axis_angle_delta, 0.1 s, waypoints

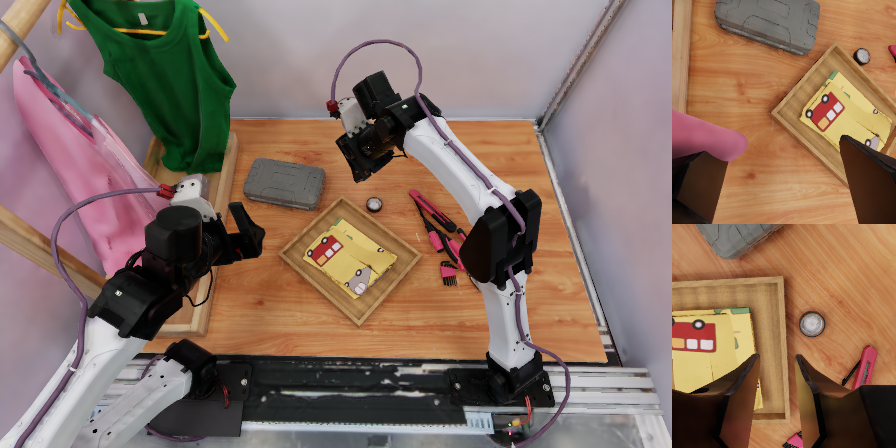R 418 -22 164, 33 39 -86, 72 -69 -4, 31. L 231 214 220, 86 -18 -48, -2 -95 31, 88. Camera -117 11 846, 51 3 -86, 2 -100 -2

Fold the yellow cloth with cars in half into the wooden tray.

done
